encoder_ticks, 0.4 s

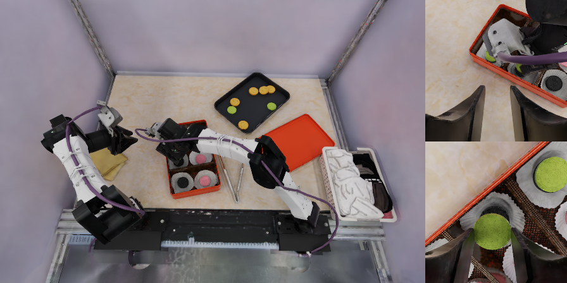R joints 64 134 115 -39 2 -1, 253 192 74, 24 47 -85, 89 -45 0, 43. L joints 39 68 65 -81 68 84, 236 313 253, 62 -69 -38, -75 -67 -1, 29. Camera -149 42 932, 48 0 -88, 2 -100 1
2774,3574,3360,1606,2066,2039,43,2496,2818,2792,1126,2819,3004,29

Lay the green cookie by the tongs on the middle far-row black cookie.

2770,3605,3343,1621,2063,2039,33,2496,2818,2792,1126,2819,3004,30
